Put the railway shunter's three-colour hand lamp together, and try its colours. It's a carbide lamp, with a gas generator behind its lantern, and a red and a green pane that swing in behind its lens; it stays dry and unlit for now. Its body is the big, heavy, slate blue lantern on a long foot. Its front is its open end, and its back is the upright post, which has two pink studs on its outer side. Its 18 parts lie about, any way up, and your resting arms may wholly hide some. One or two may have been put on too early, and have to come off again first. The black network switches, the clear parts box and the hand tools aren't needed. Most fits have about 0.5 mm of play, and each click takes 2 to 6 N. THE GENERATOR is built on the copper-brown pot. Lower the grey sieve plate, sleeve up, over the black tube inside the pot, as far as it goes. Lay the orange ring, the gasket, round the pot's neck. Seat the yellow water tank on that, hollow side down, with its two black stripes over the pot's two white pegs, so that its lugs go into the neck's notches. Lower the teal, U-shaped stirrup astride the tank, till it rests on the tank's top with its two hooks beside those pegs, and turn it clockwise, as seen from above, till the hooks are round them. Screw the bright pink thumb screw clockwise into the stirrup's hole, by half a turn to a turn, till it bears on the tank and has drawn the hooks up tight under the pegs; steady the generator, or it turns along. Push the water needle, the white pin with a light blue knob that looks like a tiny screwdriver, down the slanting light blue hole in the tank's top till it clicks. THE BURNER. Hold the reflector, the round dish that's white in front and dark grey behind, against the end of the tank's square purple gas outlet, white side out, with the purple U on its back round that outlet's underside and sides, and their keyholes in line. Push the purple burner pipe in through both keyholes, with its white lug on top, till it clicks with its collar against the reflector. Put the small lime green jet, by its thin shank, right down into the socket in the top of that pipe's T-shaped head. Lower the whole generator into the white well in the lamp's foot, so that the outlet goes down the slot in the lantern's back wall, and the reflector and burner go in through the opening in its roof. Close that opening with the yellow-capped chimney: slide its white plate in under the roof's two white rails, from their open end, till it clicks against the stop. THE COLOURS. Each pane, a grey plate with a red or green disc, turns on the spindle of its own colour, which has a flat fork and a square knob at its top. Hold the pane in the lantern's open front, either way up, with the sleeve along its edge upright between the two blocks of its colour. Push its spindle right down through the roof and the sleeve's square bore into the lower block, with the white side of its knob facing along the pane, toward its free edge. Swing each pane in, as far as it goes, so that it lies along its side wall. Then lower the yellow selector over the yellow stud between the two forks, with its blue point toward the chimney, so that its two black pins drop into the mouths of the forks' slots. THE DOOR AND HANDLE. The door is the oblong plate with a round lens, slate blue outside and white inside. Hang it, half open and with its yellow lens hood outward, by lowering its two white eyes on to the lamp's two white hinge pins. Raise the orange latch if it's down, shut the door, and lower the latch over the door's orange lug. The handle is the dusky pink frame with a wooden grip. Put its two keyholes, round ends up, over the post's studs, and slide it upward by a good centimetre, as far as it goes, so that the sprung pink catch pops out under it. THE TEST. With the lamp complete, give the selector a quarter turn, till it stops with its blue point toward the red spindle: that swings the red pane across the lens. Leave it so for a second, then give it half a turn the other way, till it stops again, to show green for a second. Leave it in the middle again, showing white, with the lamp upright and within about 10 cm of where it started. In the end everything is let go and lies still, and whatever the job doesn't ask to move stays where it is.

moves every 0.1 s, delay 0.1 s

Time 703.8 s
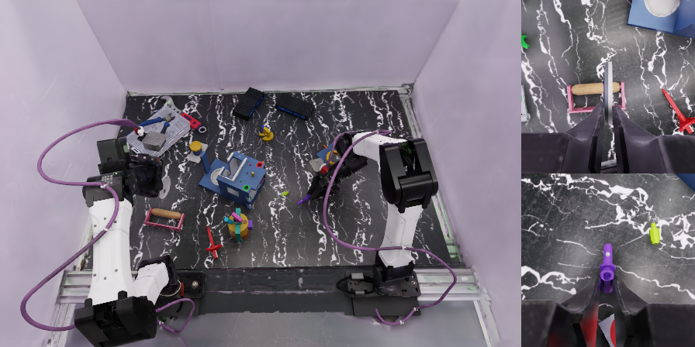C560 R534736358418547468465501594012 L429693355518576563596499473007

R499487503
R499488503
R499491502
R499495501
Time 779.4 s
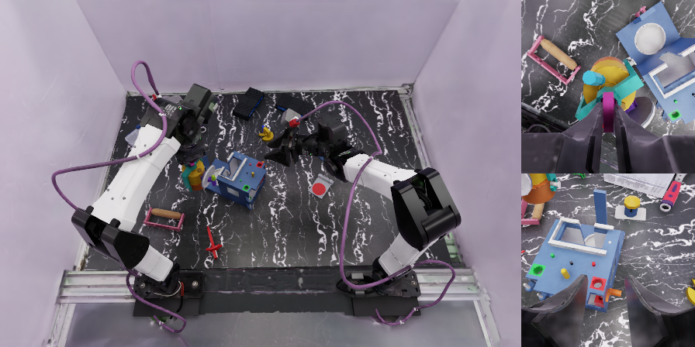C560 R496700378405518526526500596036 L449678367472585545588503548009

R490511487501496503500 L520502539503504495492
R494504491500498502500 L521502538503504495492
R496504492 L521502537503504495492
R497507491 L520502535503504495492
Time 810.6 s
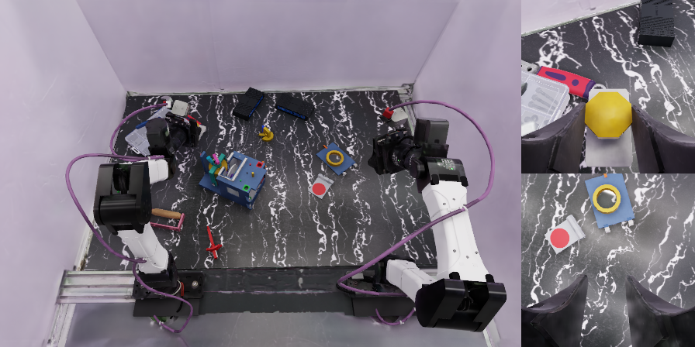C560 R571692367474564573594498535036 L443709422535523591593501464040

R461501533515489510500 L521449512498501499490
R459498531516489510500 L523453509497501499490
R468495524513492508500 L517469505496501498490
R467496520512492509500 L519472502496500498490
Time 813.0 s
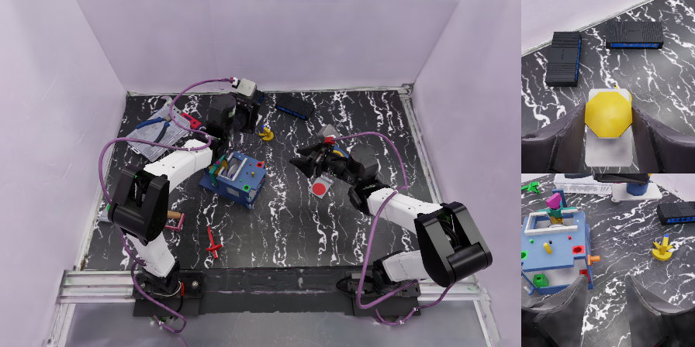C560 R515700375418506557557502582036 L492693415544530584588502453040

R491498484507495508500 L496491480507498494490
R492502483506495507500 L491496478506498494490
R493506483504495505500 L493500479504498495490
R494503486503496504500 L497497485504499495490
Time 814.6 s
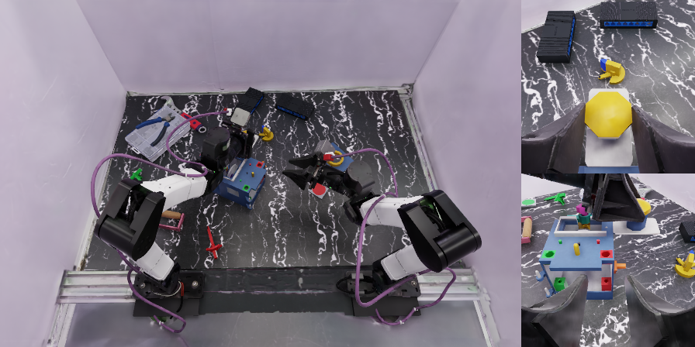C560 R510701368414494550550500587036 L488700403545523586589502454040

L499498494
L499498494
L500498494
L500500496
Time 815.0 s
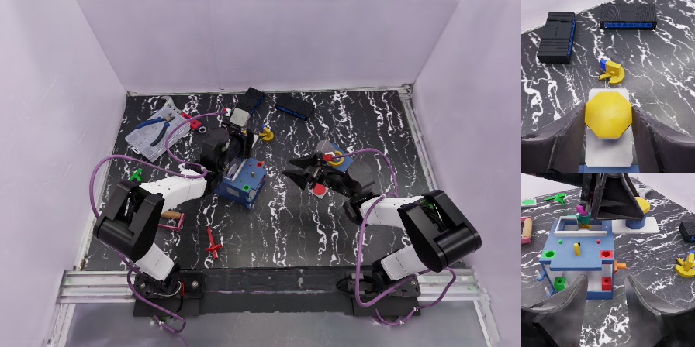C560 R510701368414494550550500587036 L488699402545522587589501454040

L500503499
L499505500
L499504501
L500503501
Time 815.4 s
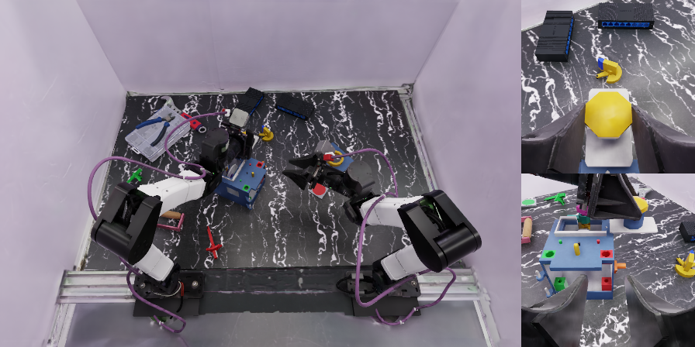C560 R510701368414494550550500587036 L488699401545523586589499454040

L500502502
L500501502
L500501502
L500501502
L500501502
L500501502
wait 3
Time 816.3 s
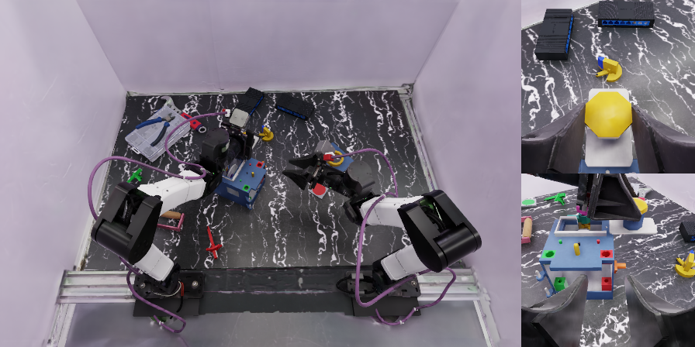C560 R510701368413494550550500587036 L488699401545523586589499454040

hold
L500498501
L500498501
L499499500
L498501499
L498501499500500500490
L498502498
L498503498
L497503497
L496504497499500500490
L496504497
L496505496
L495506496
L495506495
L495507494498500500490
L495508494
L495508493
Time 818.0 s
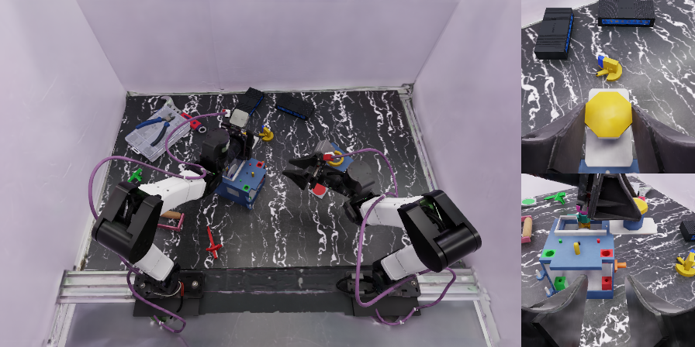C560 R510701368413495550550501587036 L488700401545523586589499454040

L494509493
L494510492497500501490
L494510492497500501490
L494511491496500502490
L494512491496500502490
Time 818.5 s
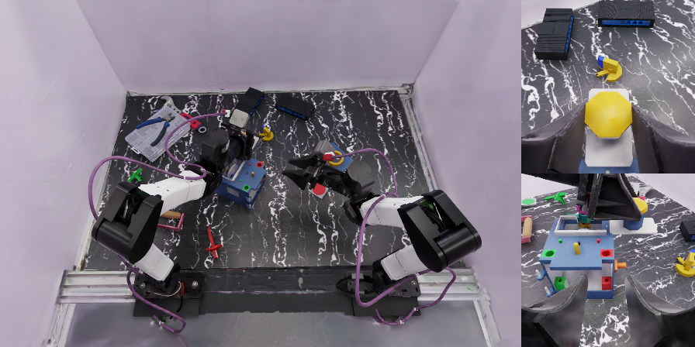C560 R510701368413495550550501587036 L488700401545523586589499454040

L493512490496500502490
L493515489495500502490
L492517487494500503490
L493517487494500503490
L494517487494500503490
L493517488495500503490
L491517490495500503490
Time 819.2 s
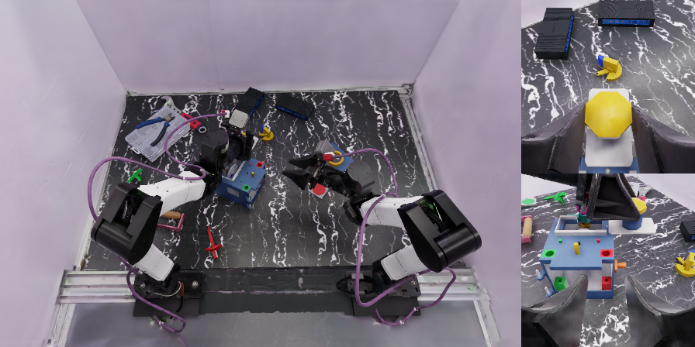C560 R510701368413495550550501587036 L488700400545523586589499454040

L492517489494500503490
L494517489494500503490
L494517489494500503490
L494517489494500503490
L494517489494500503490
L494517489494500503490
L494517490494500503490
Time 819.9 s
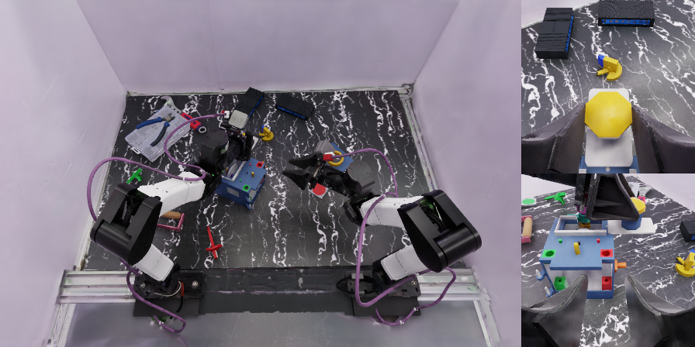C560 R510701368413495550550501587036 L488700400545523586589499454040

L495517492495500503490
L496516494495500503490
L497516495495500502490
L498516496495500502490
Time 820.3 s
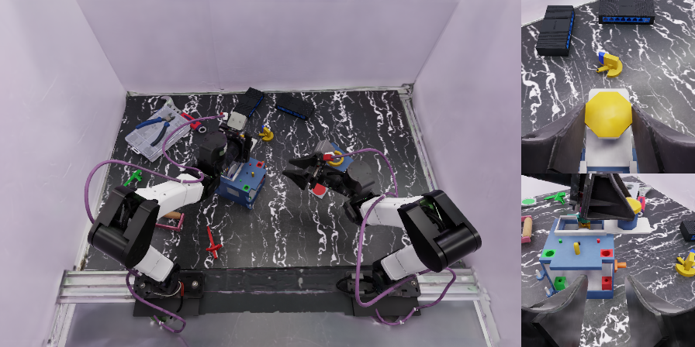C560 R510701368413495550550501587036 L487700399545523586589499454040

L498516496495500502490
L498515496495500502490
L498514497495500502490
L499514497496500502490
L498514497496500502490
L498514497496500502490
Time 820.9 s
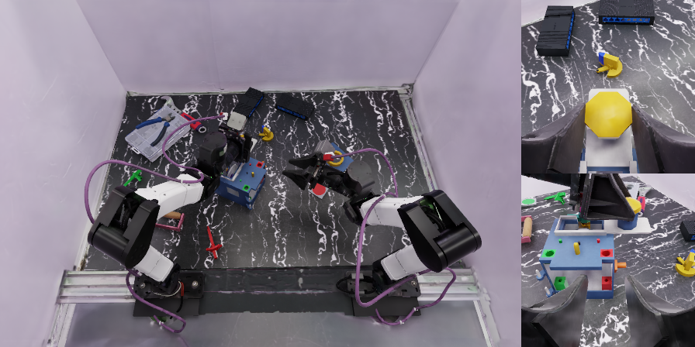C560 R510701368413495550550501587036 L487700399545523587589499454040

L499514497495500502490
L499514497495500502490
L499514497495500502490
L498514497495500502490
L499514497495500502490
L499513497495500502490
L497516496494500503490
L496518496494500503490
L497518495494500504490
L498518495494500504490
L496518496494500503490
L494518497493500502490
L495518496494500503490
L497518495494500504490
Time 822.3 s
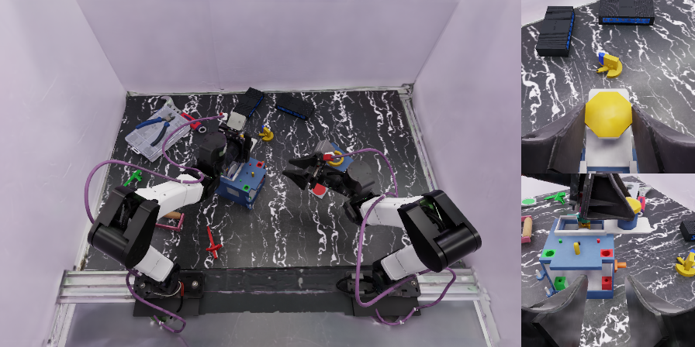C560 R510701368413495550550501587036 L487700399545522587589499454040

L497518495494500504490
L497518495494500504490
L497518495494500504490
L497518495494500504490
L497518495494500504490
L497518495494500504490
L497518495494500504490
L497518495494500504490
L497518495494500504490
L497518495494500504490
L497518495494500504490
L497518495494500504490
L497518495494500504490
L497512495496500503490
L496506494498500502490
L495506491
L494507489
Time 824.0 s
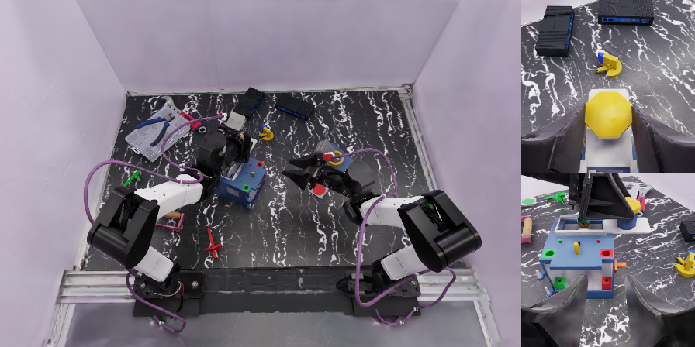C560 R510701368413495550550501587036 L486700398545522586589499454040

L495506491
L495506491
L495506491
L495506491
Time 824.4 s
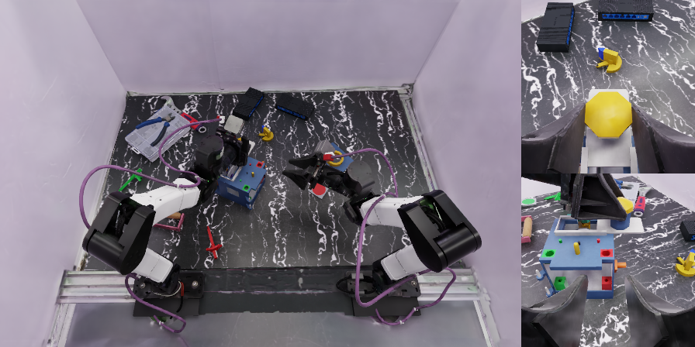C560 R510701368413495550550501587036 L485700396545523586589499454040

L497506493
L498506496
L499506498
L499506498
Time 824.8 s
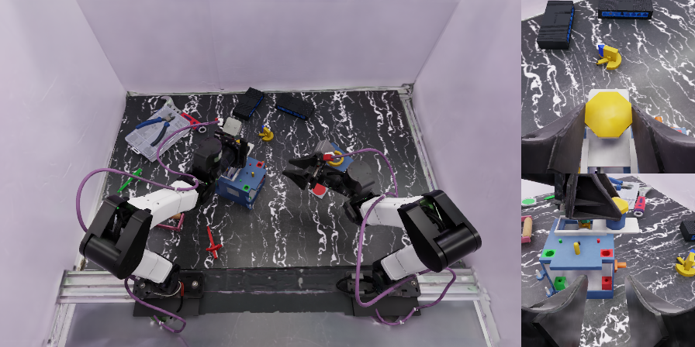C560 R510701368413495550550501587036 L484700394545523586589499454040

L499506498
L499506498
L499506498
L498506498
L498506499
L498506499
L498506498
L498506498
L498506498
L496506493
L494505488
L491506482
L489506480499499501490
L488506480
L488506480
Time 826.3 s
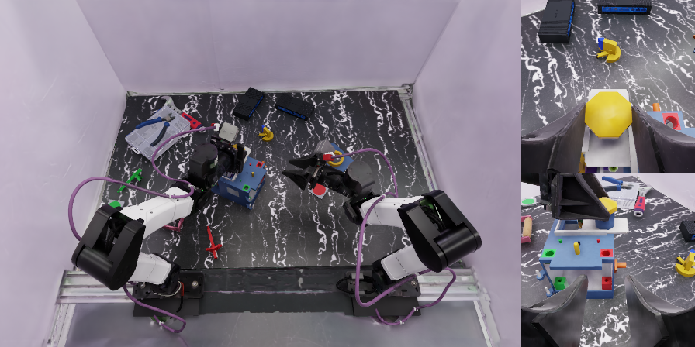C560 R510701368413495550550501587036 L482700389546522586588498453040

L489506481
L490505483
L491505485
L493507489497499502490
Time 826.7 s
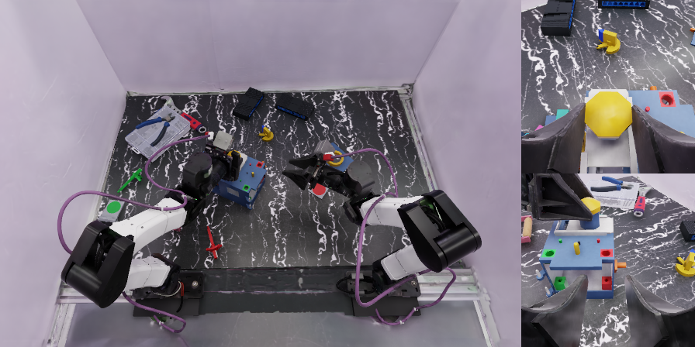C560 R510701368413495550550501587036 L479700384546522586589498454040

L494510493497499503490
L495512494496499503490
L495513494496499503490
L495516492495499504490
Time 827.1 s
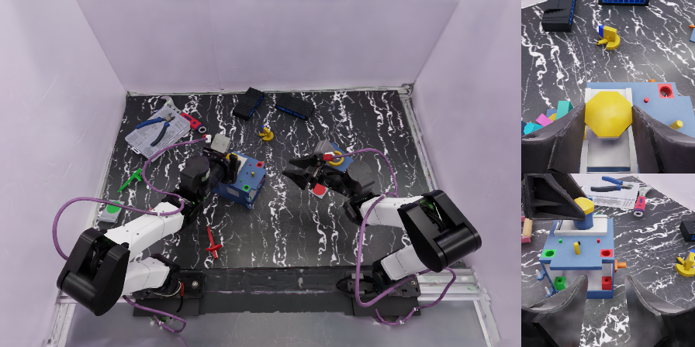C560 R510701368413495550550501587036 L478700381545522586589498454040

L494518491495499504490
L495518493494499504490
L495518494494499504490
L495518494494499504490
